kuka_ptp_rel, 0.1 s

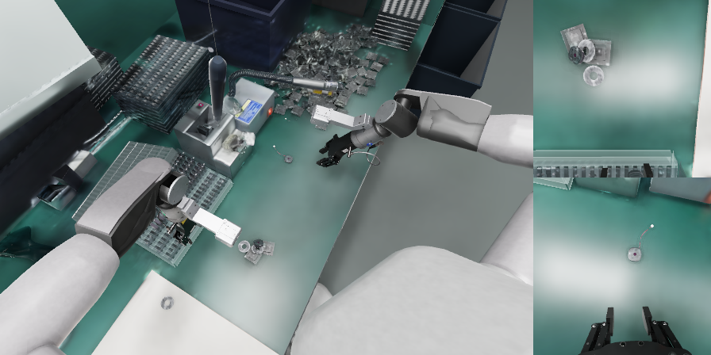R joints 63 83 -86 -100 62 35 21, 433 -329 98, 39 31 -86, 62 -78 0, 34. L joints -99 21 125 -78 -13 -11 -62, 449 91 92, -2 -1 -100, -47 88 0, 44. Camera 123 88 879, 39 -27 -88, -57 -82 0

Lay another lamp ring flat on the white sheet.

R: GRIP(34.5)
L: PTP_REL {A1 0.20, A2 -0.75, A3 -0.31, A4 -1.53, A5 -0.71, A6 3.27, A7 0.25}
L: GRIP(44.0)
